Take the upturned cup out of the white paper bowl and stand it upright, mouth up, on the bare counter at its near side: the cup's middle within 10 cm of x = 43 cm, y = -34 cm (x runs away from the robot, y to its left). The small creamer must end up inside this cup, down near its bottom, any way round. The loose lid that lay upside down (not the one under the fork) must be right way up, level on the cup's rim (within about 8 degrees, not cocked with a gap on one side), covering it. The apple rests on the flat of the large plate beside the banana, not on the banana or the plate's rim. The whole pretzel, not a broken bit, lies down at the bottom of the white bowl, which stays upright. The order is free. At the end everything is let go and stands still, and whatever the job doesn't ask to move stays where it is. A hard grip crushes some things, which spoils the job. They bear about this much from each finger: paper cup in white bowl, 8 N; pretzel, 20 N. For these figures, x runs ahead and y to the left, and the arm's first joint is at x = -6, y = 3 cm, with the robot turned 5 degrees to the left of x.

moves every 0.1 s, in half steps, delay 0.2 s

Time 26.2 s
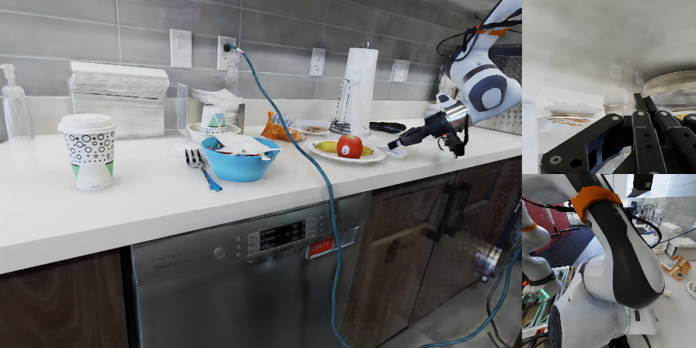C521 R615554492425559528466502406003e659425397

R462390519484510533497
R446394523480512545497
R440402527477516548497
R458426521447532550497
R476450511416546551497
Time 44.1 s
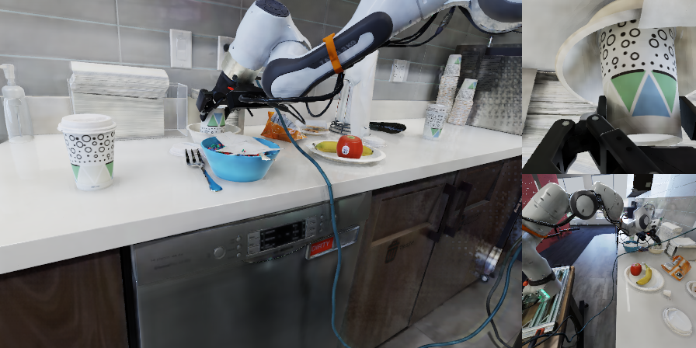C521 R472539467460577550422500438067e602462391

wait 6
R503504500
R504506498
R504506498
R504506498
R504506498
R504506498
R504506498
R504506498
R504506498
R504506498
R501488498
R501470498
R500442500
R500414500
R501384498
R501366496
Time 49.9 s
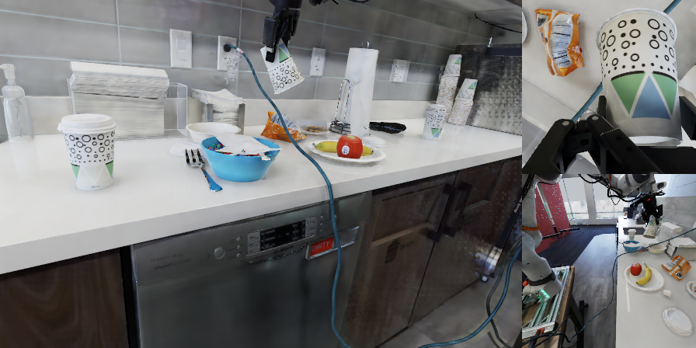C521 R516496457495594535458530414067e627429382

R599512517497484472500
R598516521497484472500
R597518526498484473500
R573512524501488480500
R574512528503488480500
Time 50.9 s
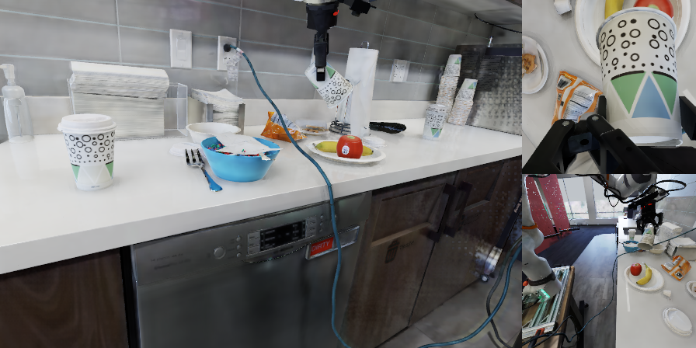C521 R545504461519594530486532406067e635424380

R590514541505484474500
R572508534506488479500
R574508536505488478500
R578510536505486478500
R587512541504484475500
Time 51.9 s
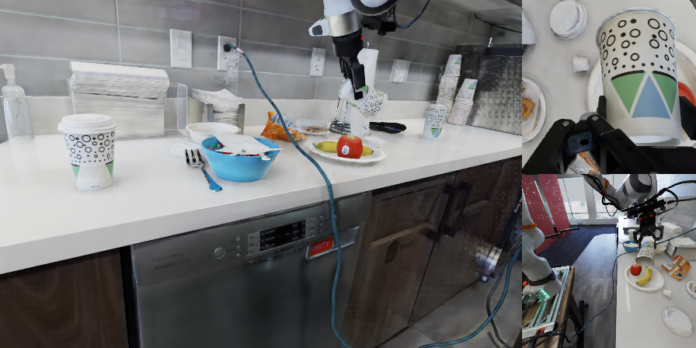C521 R572514469539587531512529405067e639422380

R571506536506486479500
R573506537505484478500
R582510542504482475500
R563506537505486481500
R564508538505486481500
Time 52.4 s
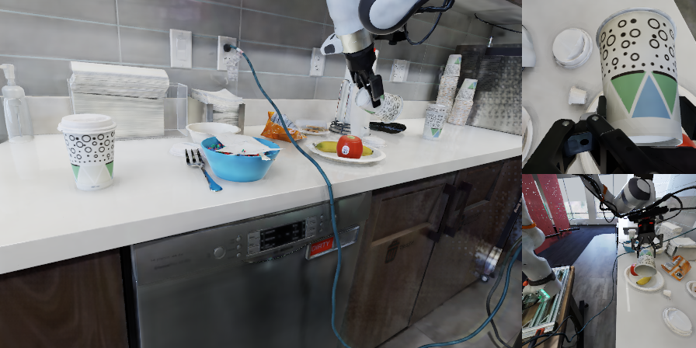C521 R587519473549580534524524406067e641422381

R567510541505484481500
R576512545505482478500
R559508539505484484500
R557510540505482484500
R560512543505480484500
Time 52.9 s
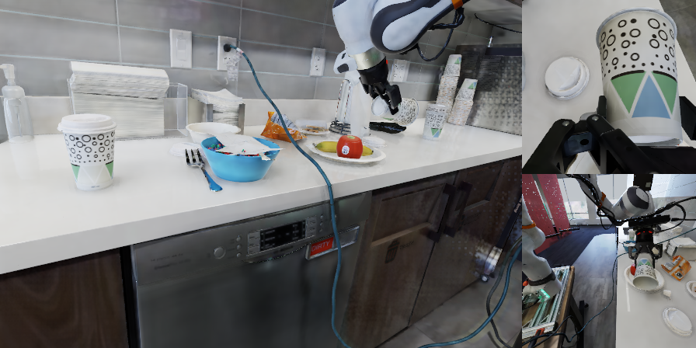C521 R603524478560572536536516408067e642421382

R571516546505478481500
R555512541506482487500
R557512540504482485500
R559512542502480484500
R568516546502478481500
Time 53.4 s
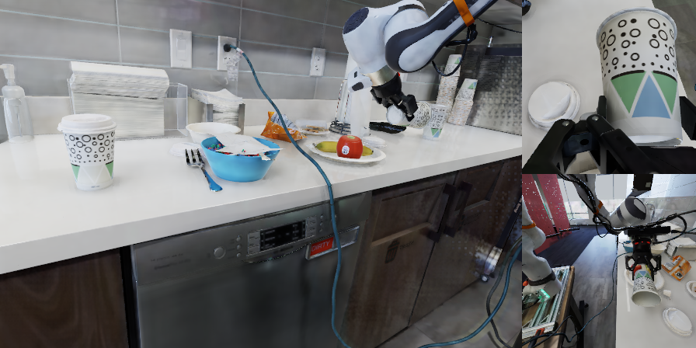C521 R615528481565564540545510411067e643421383

R552514541504482488500
R549524541504482488500
R548534543504482488500
R548540546503482487500
R536558544503486492500
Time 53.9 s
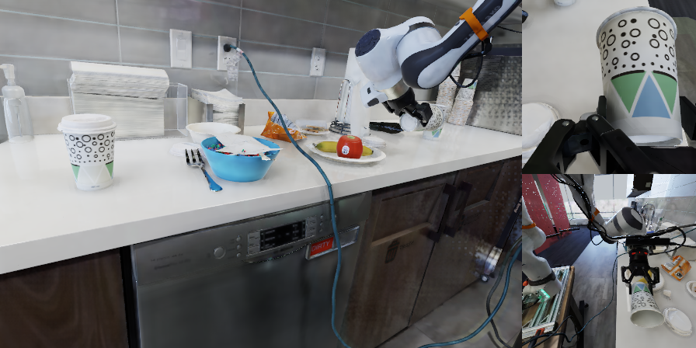C521 R629532485570555545554501416067e644422384

R522566543504490498500
R506566541506494502500
R497556539508494503500
R491546537509496505500
R489538537511496506500
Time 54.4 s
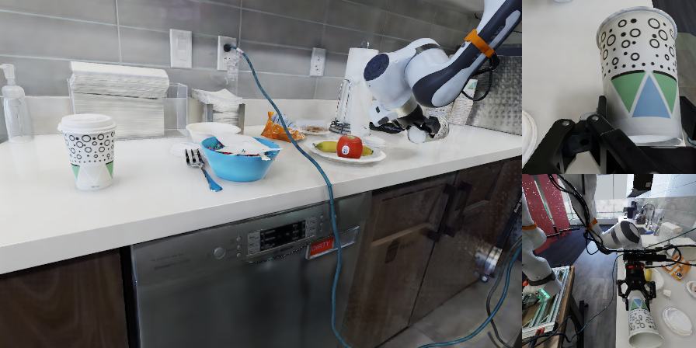C521 R637541487571553547557495418067e643424388

R486534537509496507500
R485530539509496507500
R485522539509496507500
R485522539511498506500
R483522538511498506500
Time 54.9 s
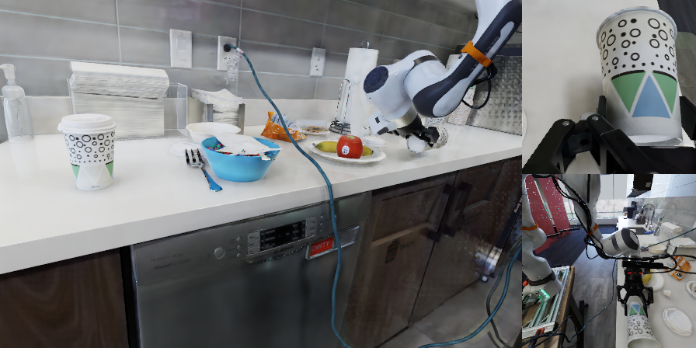C521 R638548487571552547558495419067e641426391

R483524538511498506500
R482522539509496507500
R482516539509496507500
R483512538509496507500
R483508538511496506500
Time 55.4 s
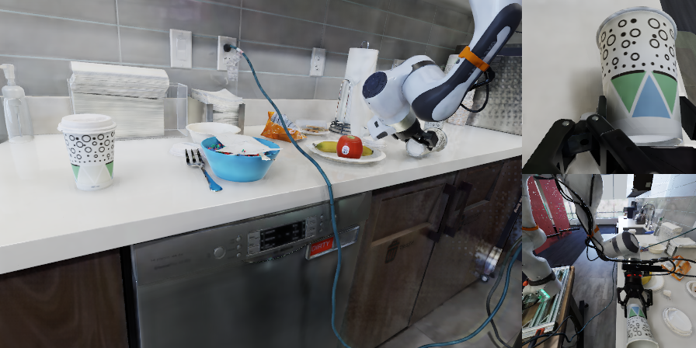C521 R638551487571552547558495419067e640427393

R483506538511496506500
R481506536509498507523
R486506530506498505523
R491504521505500504520
R494504511503500502511
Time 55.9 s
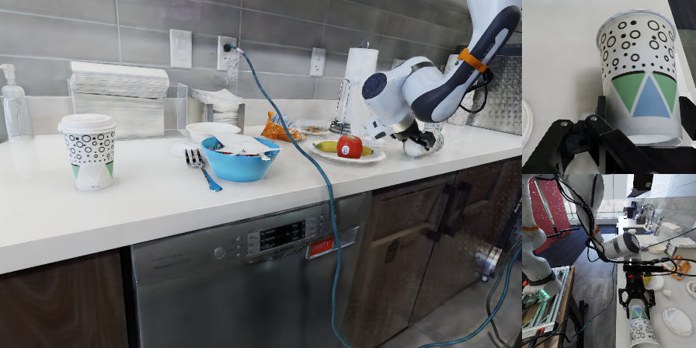C521 R637551490569552549559498419073e640428394

R498502503
hold
R500498497
R501496496
R501496496
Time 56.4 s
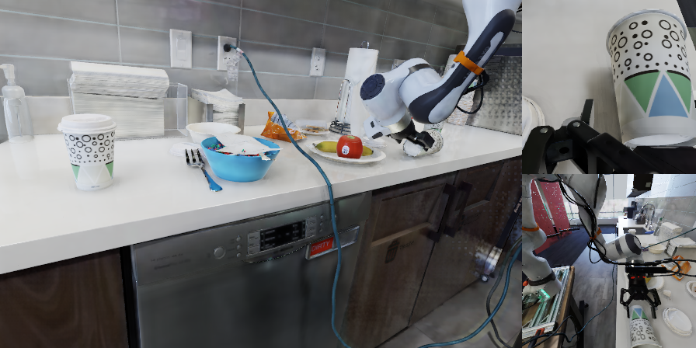C521 R636552492569552550559501419089e639429395

R501496496
R501496496
R501496496
R501496496
R501496496
R501496496
R501496496
R501496496
R501498496
R501498496
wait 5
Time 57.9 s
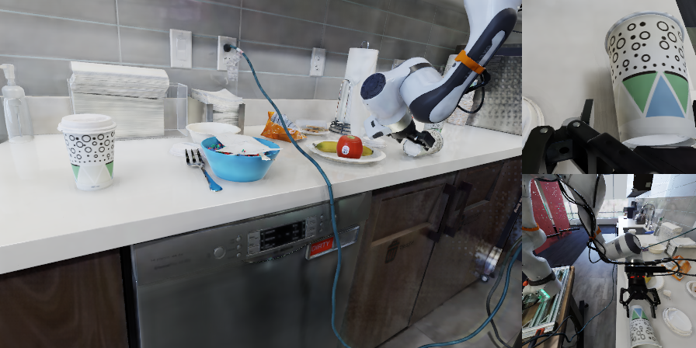C521 R636552492569553550559501419089e639429394

R504486498490500513500
R507470498480500525500
R514454496473500534500
R519440495468500541500
R521444493466500542500
R517456491466498542500
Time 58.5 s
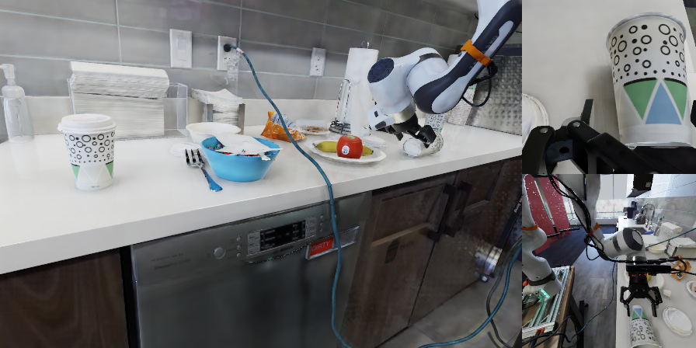C521 R636549492562564545559501419089e644425391

R513472493468498544500
R511484496468498544500
R510492497466498542500
R509494502466498542500
R508494506468496544500
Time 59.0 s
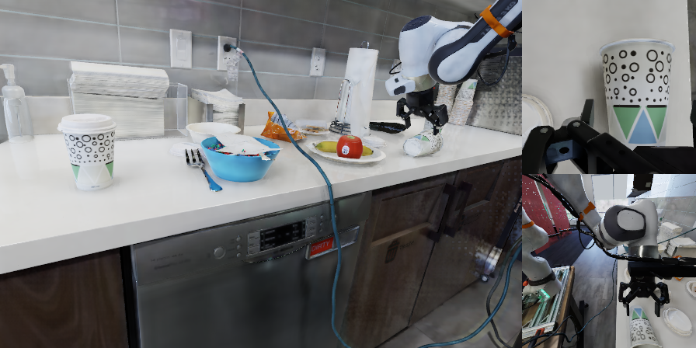C521 R638541492541586530558501419089e655419384

R506492512469496542500
R503494515469496542481
R502498517469496542481
R502502514466496542483
R499508514464496543493
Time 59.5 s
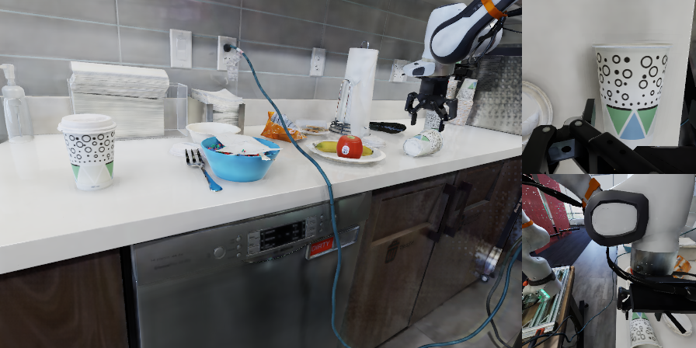C521 R641538491514598512558502418082e660418383

R496512518464496543500
R494514521464494543500
R488516521472494532500
R484516520481494521500
R479514517488494511500
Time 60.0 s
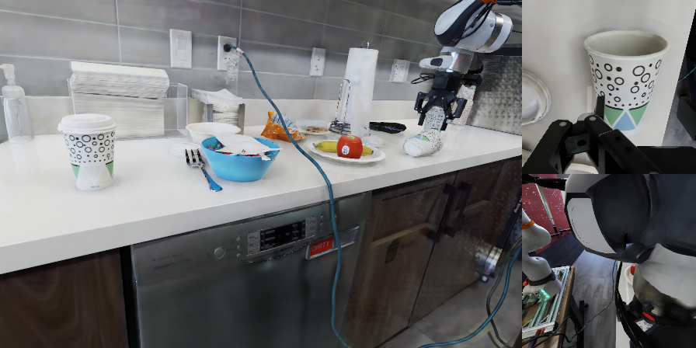C521 R644537492487599492557501418070e662420388

R476512511491496508500
R478508508494496508500
R482506506494496508500
R489506507495498506500
R497506508
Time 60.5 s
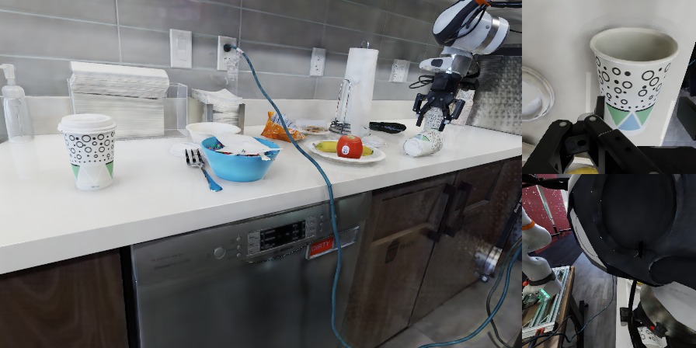C521 R643538493483598489558501419070e662422392

R499506504
hold
hold
R500496497
R500496497
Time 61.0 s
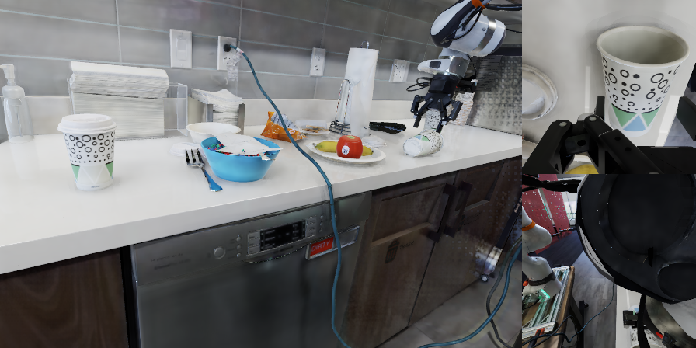C521 R642539494481597487559500419070e663423395

R500496497
R501498496
R501498496
R501498496
R501498496
R501498496
R501498496
R501498496
R501498496
R501498496
R501498496
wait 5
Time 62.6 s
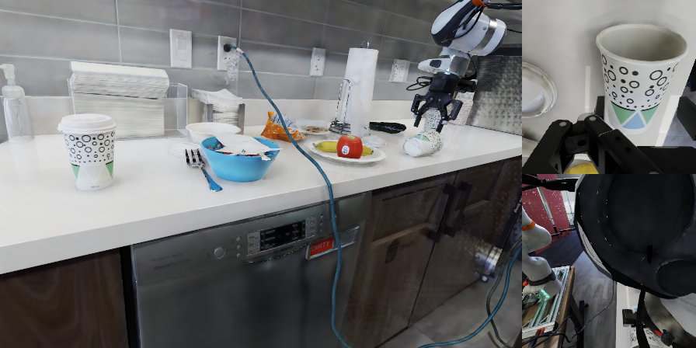C521 R642539494481597487559501419070e663423394

hold
R500512503
R500522503
R500528503
R498534506
R497538510
R494540513
R493544515
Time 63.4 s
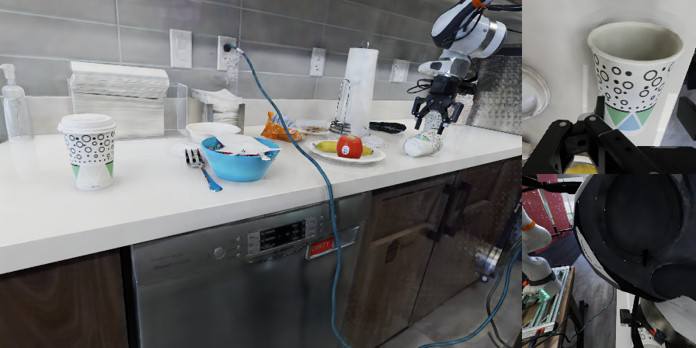C521 R642541492481597486559499419070e663423394

R490542515
R489536517
R491532518
R492528517
R492526517
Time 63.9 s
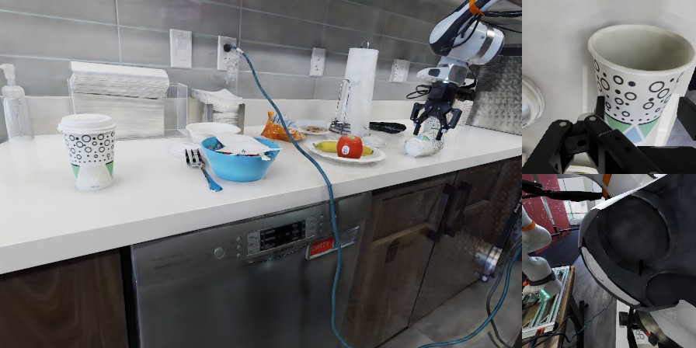C521 R642546491482597485558499419070e662424396

R492526517
R492526517
R492526517
R490526515
R490528515
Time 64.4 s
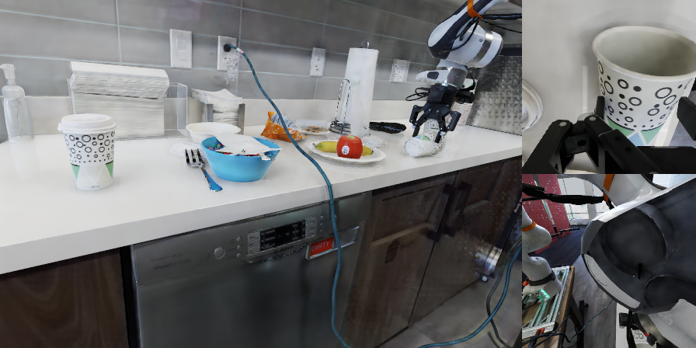C521 R641547491482597485558499419070e662424396

R490528515
R490526515
R492526517
R492526517
R492526517
R493524515
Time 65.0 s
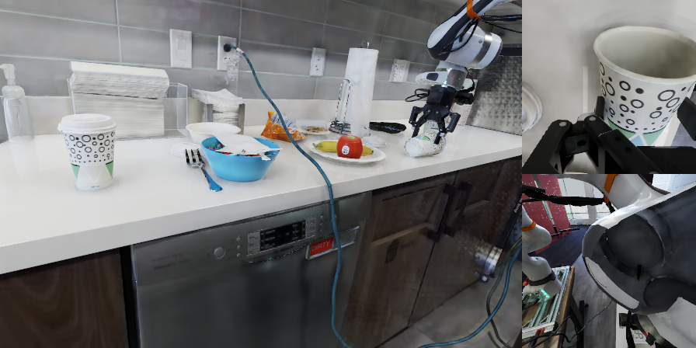C521 R641548491481597486558499418070e662424397

R494524513
R496520512
R497518510
R497516510
R500500500500500500500
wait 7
R500478500
R500454500
R500434500507500491500
R500416500513500480500
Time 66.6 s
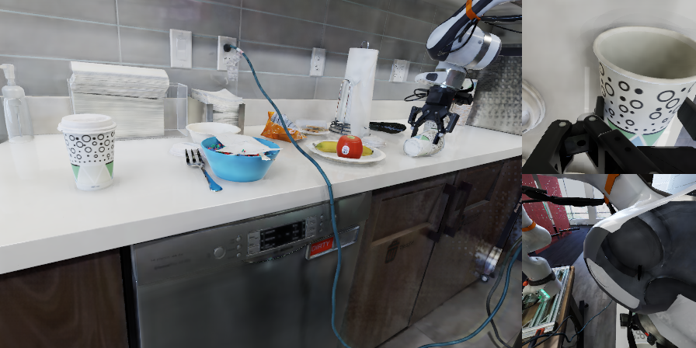C521 R641548492481597487558500419070e662424396

R503416500520500468500
R504426495527502460500
R508440493530502455500
R512450492532504456500
R513458493533504455500
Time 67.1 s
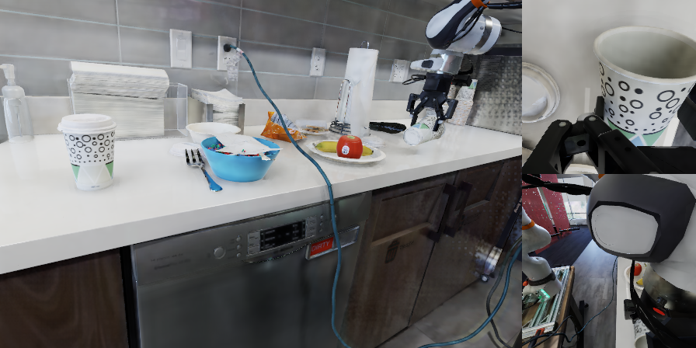C521 R639538494495600497560500420070e661421390

R515460497535504456500
R516466500535504456500
R514470501536504457500
R515474504536504457500
R513476506538502459500
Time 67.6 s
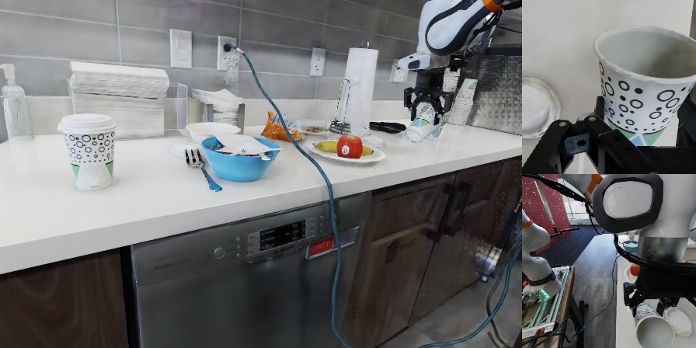C521 R639533493524596515560498420070e659418382

R513476506538502459500
R513476506536504457500
R515478507535506456500
R514480511536506455500
R510484516539504454500
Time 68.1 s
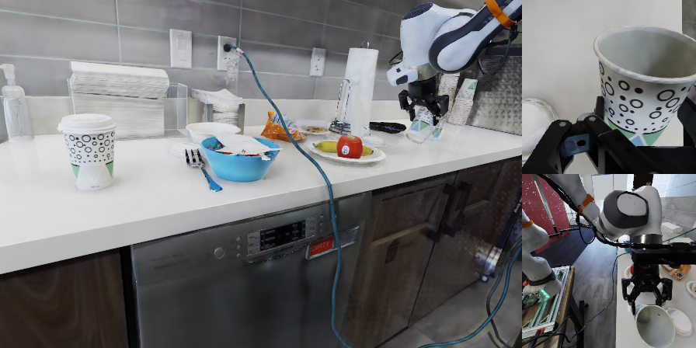C521 R639533493547582534561499421070e656418381

R511488519539504454500
R509488520540504455500
R507488523542504454500
R505494527538504459500
R500500528536504465500
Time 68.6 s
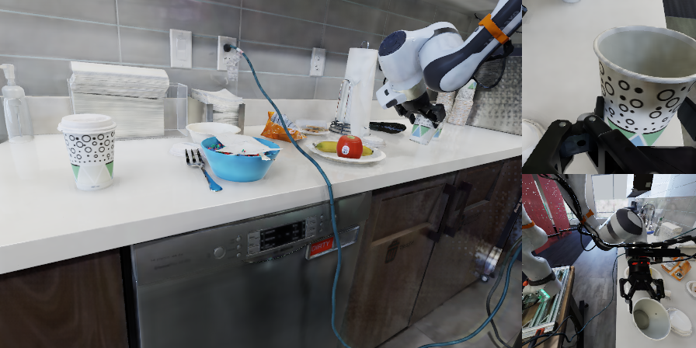C521 R639534492566559548560497420070e649420385

R498500532531502474500
R498496534525502481500
R500492533520502488500
R500486533516502492500
R499484530515502494500
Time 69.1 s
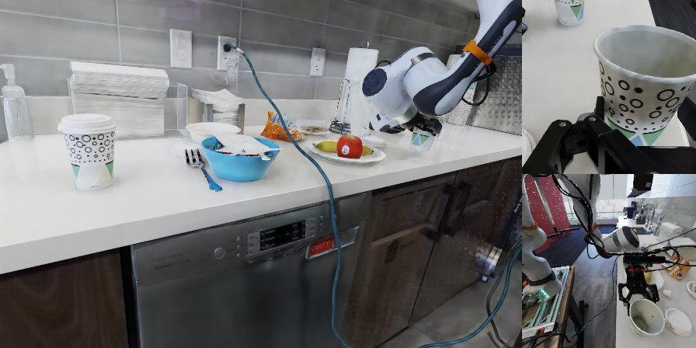C521 R640540491574540553560496420070e641426391

R500484528517502495500
R500488528517502495500
R500484528515500494500
R500478528515500494500
R500474528514500496500
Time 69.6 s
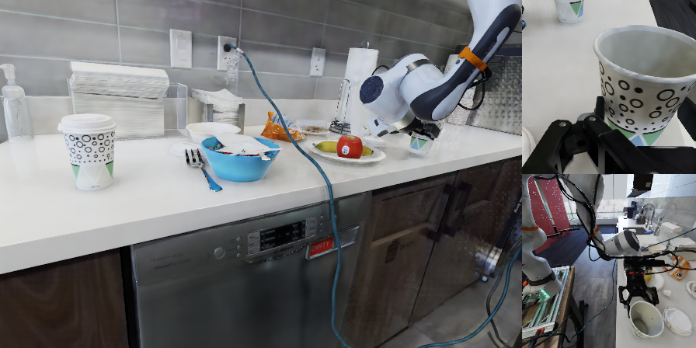C521 R640543492575540553559496419070e640428393

R500472526514502496500
R500470526514502496500
R500472526514502496500
R500476523512500497500
R499486514508500499500
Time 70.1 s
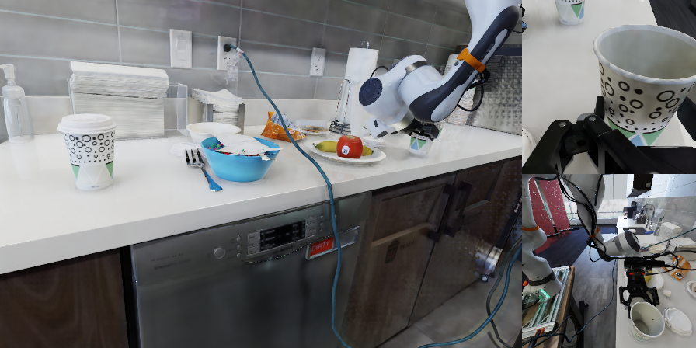C521 R640542493575538554559497419070e639428394

R499494507
hold
hold
hold
hold
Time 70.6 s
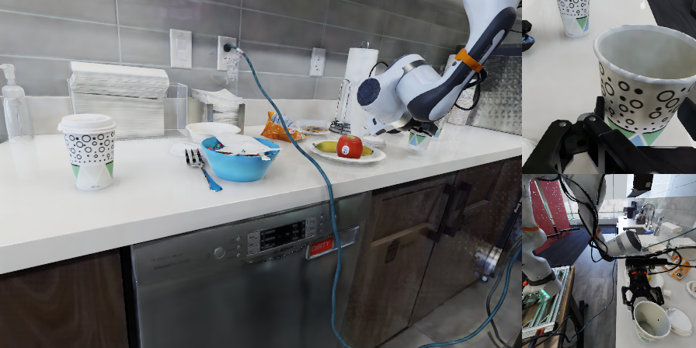C521 R640540495576535555559500419070e639429394

hold
R501506498
R501512498
R501516498
R501520498
R500522500
R499522502
R499518502
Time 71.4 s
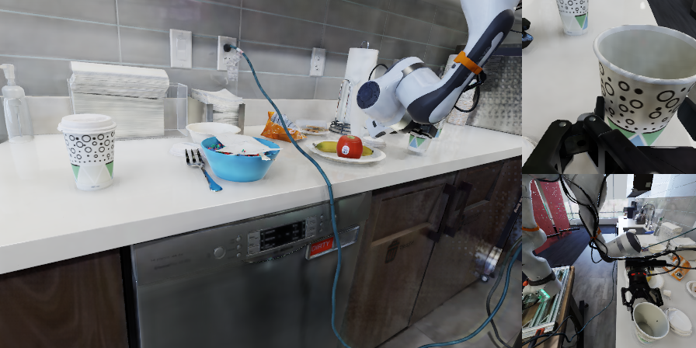C521 R640542495576535555559500419070e638430395

R498512503
R498506503
R499504502
R499504502500500500519
R499504502500500500519
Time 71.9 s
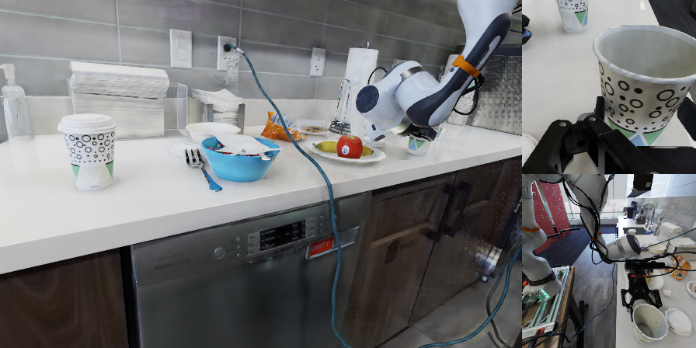C521 R640544495576534555559500419070e638431396

R499504502500500500517
R499502502500500500508
hold
hold
hold
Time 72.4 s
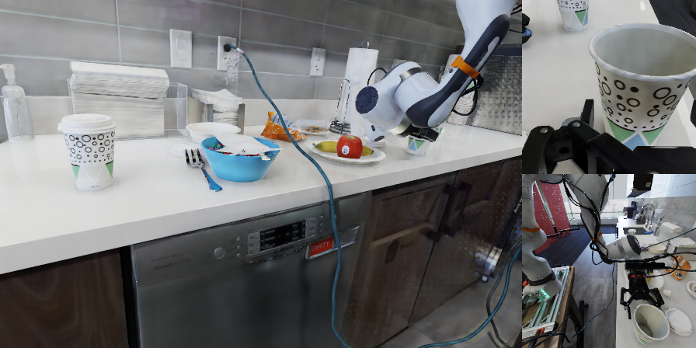C521 R640544495576534555559500419089e637431396

hold
R480488484
R458474466
R456472465
R449462452
R445454444
R459458449
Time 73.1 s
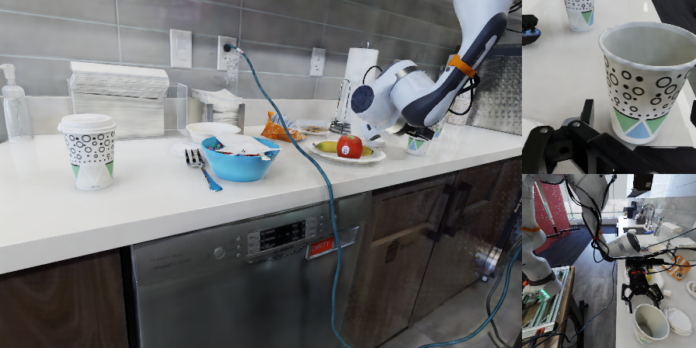C521 R634543493575533557560501420089e636431395

R456464462488492506500
R454472474480480509500
R457480486473470515500
R458486492471462518500
R462488496469456519460
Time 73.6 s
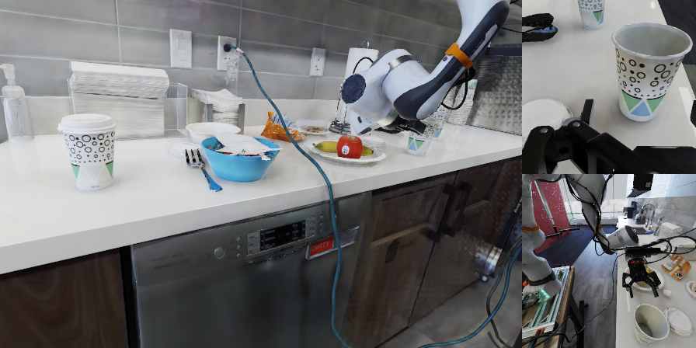C521 R623538489571537560564500423089e636428390

R464490500469454519460
R467490500469452519460
R464490500471452518462
R464492500471452518472
R462496500472452516481
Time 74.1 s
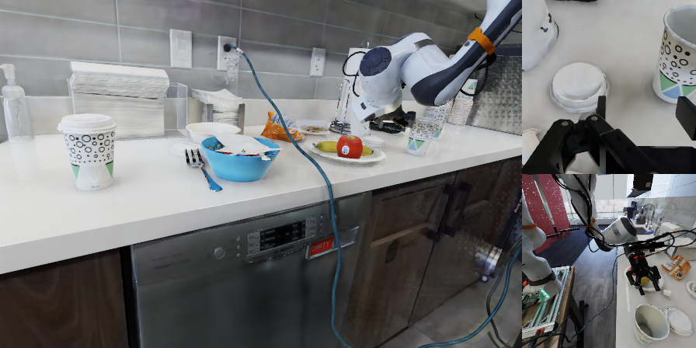C521 R613538492549555568582498442063e643423385

R459500501472452516490
R455504502472452516500
R452508503474450517500
R449508506474452517500
R450508509476454517500
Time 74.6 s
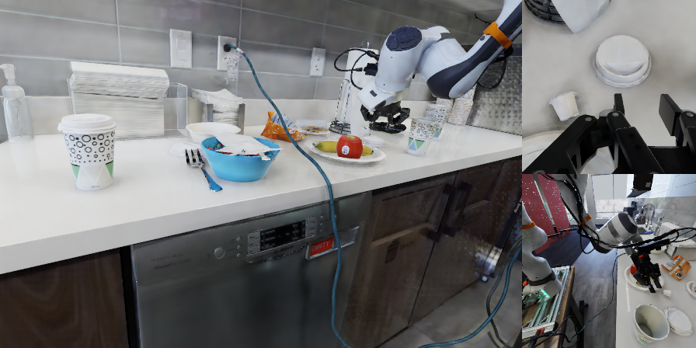C521 R603540494522571567595501468039e649420384

R451510510478460515500
R454512512482466514500
R464512510487476510500
R467510510488480508500
R468508508488482508500
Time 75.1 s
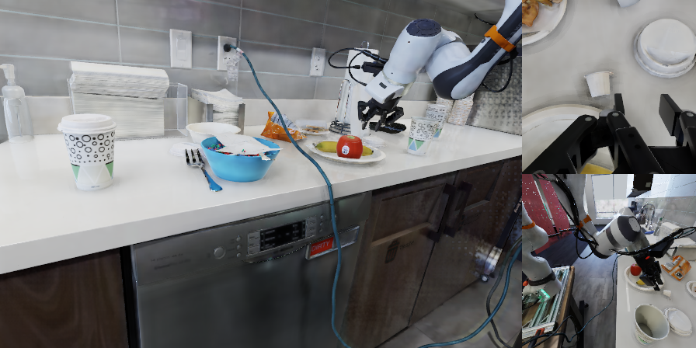C521 R596542496500580560599507491039e651421387

R468506508490482510500
R471504508490482510500
R471504508490482510500
R471502508491482511500
R475500506494484508500
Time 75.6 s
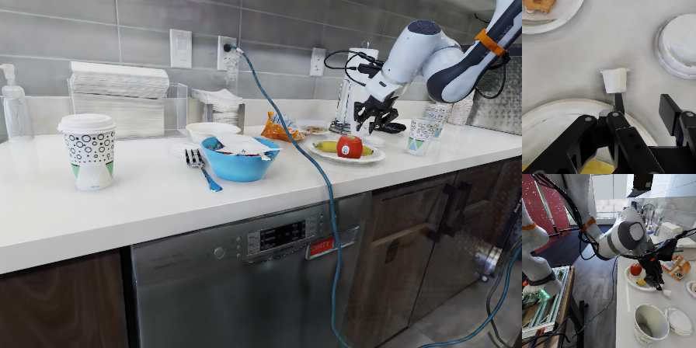C521 R592544497491584554600510500039e651423391

R481498505497488508500
R486496504498492506500
R488496503499494504500
R489494501499494504500
R489494501499494504500
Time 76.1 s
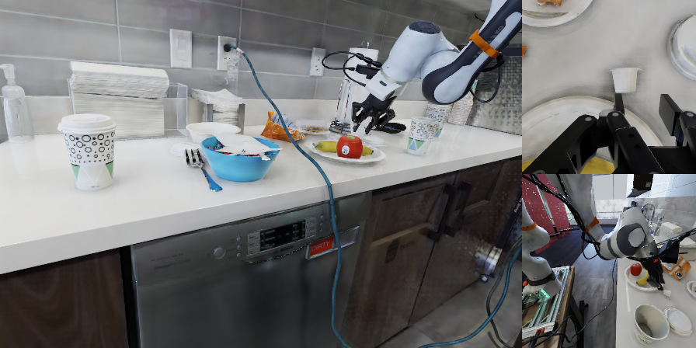C521 R590545498488585551599512505039e652424393

R492496501
R497498500
hold
hold
hold
